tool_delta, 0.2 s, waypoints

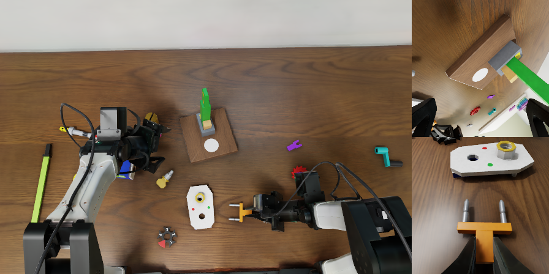R 127 914 138, -86 51 4, 5 1 100, 15. L -112 811 307, 55 75 37, 22 -56 80, 81. Camera 932, 0 93 38, 100 0 0

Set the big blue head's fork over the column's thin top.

R523506488498504498485 L517482501523529484501
